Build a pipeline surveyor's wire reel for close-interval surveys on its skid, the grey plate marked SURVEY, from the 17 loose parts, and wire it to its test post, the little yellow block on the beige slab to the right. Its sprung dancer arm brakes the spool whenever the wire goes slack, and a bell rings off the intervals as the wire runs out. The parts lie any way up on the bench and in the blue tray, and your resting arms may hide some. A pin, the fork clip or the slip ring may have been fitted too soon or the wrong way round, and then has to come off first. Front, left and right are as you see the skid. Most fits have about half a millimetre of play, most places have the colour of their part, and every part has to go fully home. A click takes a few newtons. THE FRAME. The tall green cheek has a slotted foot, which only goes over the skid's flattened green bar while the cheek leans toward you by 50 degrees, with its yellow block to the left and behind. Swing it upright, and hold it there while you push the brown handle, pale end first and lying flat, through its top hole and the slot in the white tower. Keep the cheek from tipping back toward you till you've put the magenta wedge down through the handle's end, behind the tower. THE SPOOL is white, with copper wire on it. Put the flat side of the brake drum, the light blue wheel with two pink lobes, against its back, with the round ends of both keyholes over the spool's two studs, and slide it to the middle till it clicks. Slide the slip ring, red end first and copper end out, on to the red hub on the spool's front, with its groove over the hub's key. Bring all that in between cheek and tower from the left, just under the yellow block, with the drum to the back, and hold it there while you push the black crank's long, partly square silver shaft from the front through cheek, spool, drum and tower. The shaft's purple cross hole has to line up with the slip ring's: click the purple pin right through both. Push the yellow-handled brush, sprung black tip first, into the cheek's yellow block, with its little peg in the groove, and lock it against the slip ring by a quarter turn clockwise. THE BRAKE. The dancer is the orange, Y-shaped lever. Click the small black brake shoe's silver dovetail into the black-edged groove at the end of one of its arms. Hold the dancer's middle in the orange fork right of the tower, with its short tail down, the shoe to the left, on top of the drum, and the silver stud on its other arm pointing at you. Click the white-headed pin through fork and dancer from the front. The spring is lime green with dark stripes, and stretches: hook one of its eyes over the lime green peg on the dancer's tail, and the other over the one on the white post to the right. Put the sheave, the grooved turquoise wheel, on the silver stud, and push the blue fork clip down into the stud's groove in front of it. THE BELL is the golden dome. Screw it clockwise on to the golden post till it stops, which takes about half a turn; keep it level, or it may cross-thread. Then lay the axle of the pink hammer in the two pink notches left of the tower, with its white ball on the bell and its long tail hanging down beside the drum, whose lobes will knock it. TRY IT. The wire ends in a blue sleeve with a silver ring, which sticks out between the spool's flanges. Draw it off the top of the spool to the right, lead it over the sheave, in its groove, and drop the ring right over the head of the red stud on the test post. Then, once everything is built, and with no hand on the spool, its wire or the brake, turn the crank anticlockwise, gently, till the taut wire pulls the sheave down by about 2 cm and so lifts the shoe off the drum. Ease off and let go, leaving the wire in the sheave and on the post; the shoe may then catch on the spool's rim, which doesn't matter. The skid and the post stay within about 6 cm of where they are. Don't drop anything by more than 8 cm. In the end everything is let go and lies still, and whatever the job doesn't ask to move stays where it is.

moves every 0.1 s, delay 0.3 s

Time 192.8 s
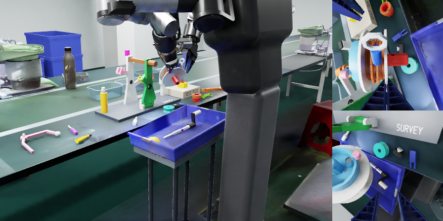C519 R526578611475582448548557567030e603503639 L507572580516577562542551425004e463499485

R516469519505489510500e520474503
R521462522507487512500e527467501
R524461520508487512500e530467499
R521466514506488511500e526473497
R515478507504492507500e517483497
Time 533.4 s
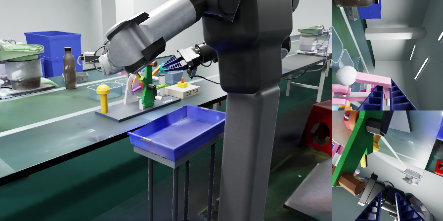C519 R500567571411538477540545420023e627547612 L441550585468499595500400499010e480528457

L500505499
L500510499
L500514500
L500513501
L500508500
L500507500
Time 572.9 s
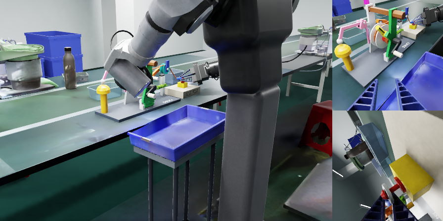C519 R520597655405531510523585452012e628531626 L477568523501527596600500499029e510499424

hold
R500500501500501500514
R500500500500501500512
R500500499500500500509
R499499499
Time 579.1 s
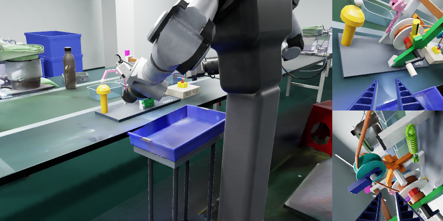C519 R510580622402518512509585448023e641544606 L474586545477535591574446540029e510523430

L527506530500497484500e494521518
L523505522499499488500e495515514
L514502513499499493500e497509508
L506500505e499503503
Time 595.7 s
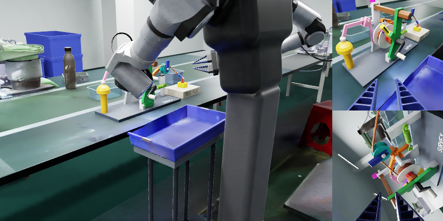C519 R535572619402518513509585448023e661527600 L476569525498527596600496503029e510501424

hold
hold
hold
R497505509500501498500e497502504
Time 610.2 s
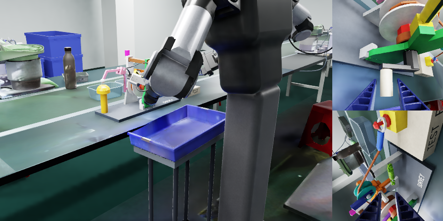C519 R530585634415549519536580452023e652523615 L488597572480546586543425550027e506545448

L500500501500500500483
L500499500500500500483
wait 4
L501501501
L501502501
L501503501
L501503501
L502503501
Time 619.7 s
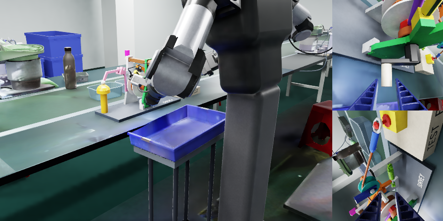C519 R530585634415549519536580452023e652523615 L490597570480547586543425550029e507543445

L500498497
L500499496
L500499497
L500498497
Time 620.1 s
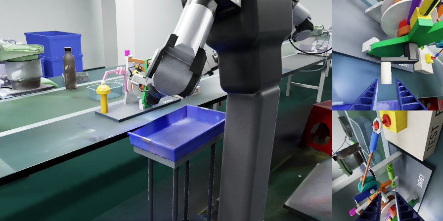C519 R530585634415549519536580452023e652523615 L490596568480547586543425550029e508543444

L500498497
L500499498
hold
hold
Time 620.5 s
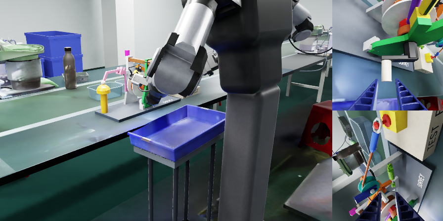C519 R530585634415549519536580452023e652523615 L491596567480547586543425550029e508542443

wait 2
L497499497500500501500e500498498
L490498491501501505500e501493493
L481496482501502510500e503487487
L473496472500503514500e504481482
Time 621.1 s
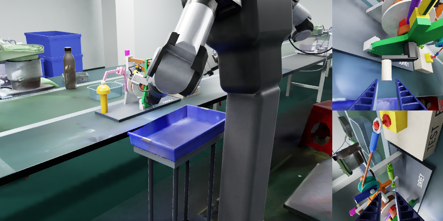C519 R530585634415549519536580452023e652523615 L490595566480546586543425550029e509540442

L470492465500504518500e505475479
L470488460500506522500e506470478
L474484457499509523500e506466478
L478481455499511524500e504462480
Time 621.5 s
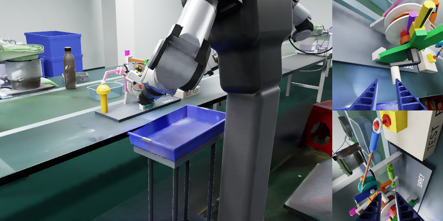C519 R530585634415549519536580452023e652523615 L481592557476540588560435546029e510533436

L485477456499514526500e502460483
L492476459498515524500e501460486
L500476464498516522500e499462490
L505477469499517520500e498465493
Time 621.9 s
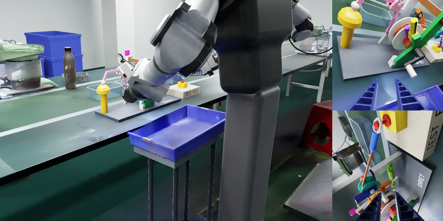C519 R530585634415549519536580452023e652523615 L472582540479530593587462532029e511519428

L508479474499516517500e497470496
L509483480499514514500e497475498
L508488486500511510500e497482500
L505493491500506505500e498489500
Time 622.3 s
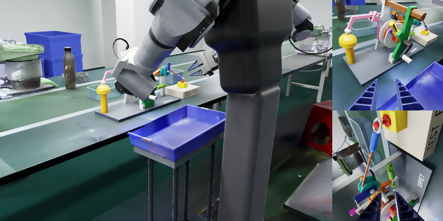C519 R530585634415549519536580452023e652523615 L474573528492527596598488512029e511506425

L501498496e500495500
hold
hold
hold
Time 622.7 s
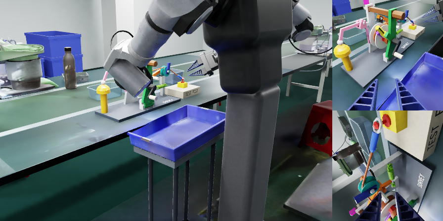C519 R530585634415549519536580452023e652523615 L477568523501527596600500499029e510499424

hold
hold
hold
hold
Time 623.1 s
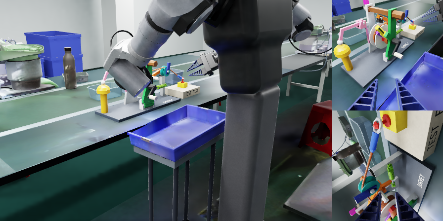C519 R530585634415549519536580452023e652523615 L477568523501527596600500499029e510499424

hold
hold
hold
hold
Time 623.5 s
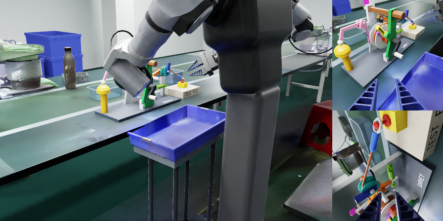C519 R530585634415549519536580452023e652523615 L477568523501527596600500499029e510499424

hold
hold
hold
hold
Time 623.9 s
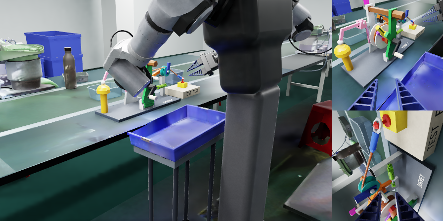C519 R530585634415549519536580452023e652523615 L477568523501527596600500499029e510499424

done
